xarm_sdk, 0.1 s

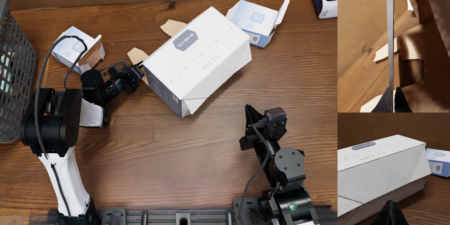R 243 -204 171, 97 21 -13, 19 -97 -14, 0. L 466 85 65, 69 -70 -18, -68 -54 -50, 2. Camera 9 -30 870, 33 4 -94, -7 -99 -7
right.set_servo_cartesian([243.2, -203.9, 171.1, -131.2, -78.9, -37.4])
right.set_gripper_position(0)
left.set_servo_cartesian([465.6, 85.0, 65.2, -109.6, -57.7, -118.8])
left.set_gripper_position(20)

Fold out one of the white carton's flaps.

right.set_servo_cartesian([243.1, -204.0, 183.3, -123.1, -80.1, -45.4])
left.set_servo_cartesian([463.7, 111.2, 86.1, -103.1, -44.2, -119.3])
left.set_gripper_position(0)
